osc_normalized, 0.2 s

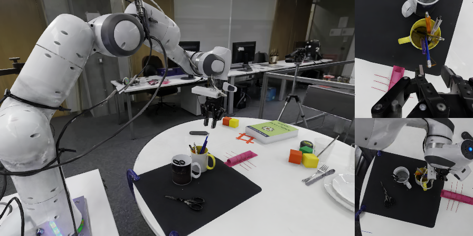R 657 105 200, -20 -4 -98, -27 96 2, 36. Camera 125 -579 576, 44 82 -37, 88 -48 -3

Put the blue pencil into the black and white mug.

[-0.015, -0.002, -0.126, -0.001, 0.011, -0.002, 0.16]
